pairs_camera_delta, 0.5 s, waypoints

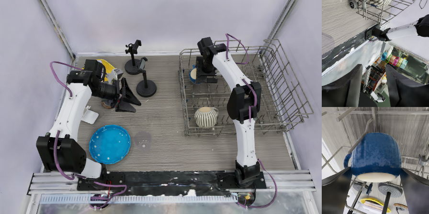R 192 -170 1079, 8 20 98, -4 98 -20, 80. L -100 -6 812, 83 20 52, 54 -54 -65, 39. Camera 968, -1 -50 -87

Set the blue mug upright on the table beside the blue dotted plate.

R: position x=-2 y=-16 z=-44 rotation rx=+0.3 ry=-0.1 rz=+0.0 grip=-41 | L: rotation rx=+0.0 ry=+0.1 rz=+0.0 grip=+1
